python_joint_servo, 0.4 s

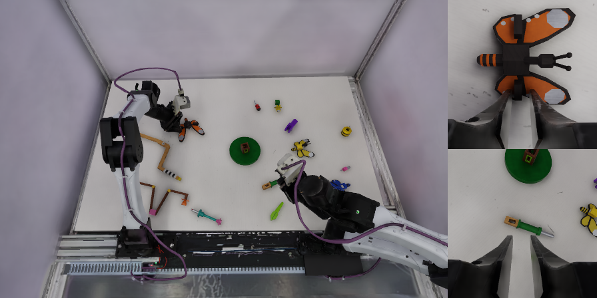R joints 62 34 35 -33 25 2, 163 -143 183, 72 49 -49, 64 -75 19, 21. L joints 0 133 103 -50 40 65, 469 228 26, 14 -64 -75, -93 -34 11, 19. Camera -150 17 968, 48 2 -88, -1 -100 -3
right.servo_j([1.087, 0.601, 0.604, -0.575, 0.434, 0.039])
right.gripper.move(0.021)
left.servo_j([0.008, 2.314, 1.801, -0.870, 0.691, 1.126])
left.gripper.move(0.019)

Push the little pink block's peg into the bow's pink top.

right.servo_j([1.025, 0.590, 0.550, -0.627, 0.618, 0.280])
right.gripper.move(0.034)
left.servo_j([0.047, 2.168, 1.696, -0.977, 0.614, 1.285])
left.gripper.move(0.028)
